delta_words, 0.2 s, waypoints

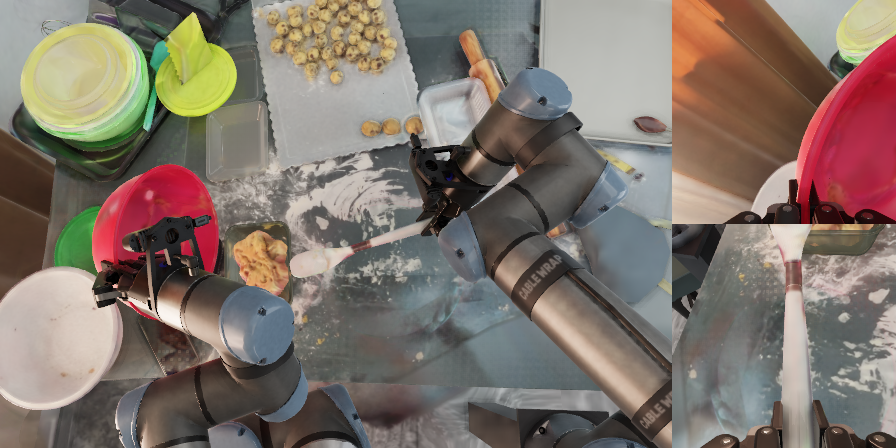R 85 824 234, -37 89 -27, -25 18 95, 22. L -378 667 138, -83 46 32, 55 67 49, 7. Camera 1013, -8 96 28, 100 8 0

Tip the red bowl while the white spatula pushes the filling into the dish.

R right 83 down 67 near 56 tipaway 4 tipleft 2 close 22 L right 0 close 7
